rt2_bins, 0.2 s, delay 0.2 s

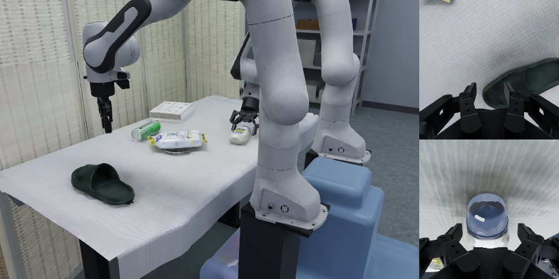R 357 -167 27, -14 62 -77, -98 -20 1, 85. L 557 397 177, 1 0 -100, -88 48 -1, 45. Camera -375 1088 573, 55 -75 -37, -81 -59 0

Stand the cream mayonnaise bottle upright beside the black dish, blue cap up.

0 128 128 128 128 128 128 0 128 128 128 128 128 128 121
